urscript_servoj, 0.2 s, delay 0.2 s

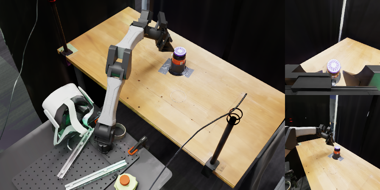R joints 28 135 126 -36 60 39, 561 143 167, 72 -60 -35, -64 -77 2, 72. Camera -297 -553 1137, 43 45 -78, 73 -69 0
servoj([0.4801, 2.3522, 2.1978, -0.6217, 1.0447, 0.6849])
rq_move(5)

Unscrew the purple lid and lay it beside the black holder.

servoj([0.4807, 2.3602, 2.1929, -0.6279, 1.0474, 0.6899])
